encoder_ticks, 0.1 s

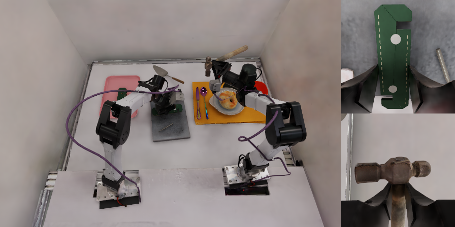R joints 0 94 51 38 -46 -90, 477 -203 273, 68 73 -6, 9 0 100, 19. L joints -31 118 87 -36 25 54, 375 40 71, 8 -53 -84, -100 -4 -7, 47. Camera -148 63 954, 49 -4 -87, -11 -99 -2
2047,3120,2632,2482,1521,1027,19,1700,3392,3036,1635,2329,2661,47

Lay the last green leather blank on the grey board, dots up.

2047,3120,2632,2482,1521,1027,0,1698,3402,3054,1623,2359,2676,30
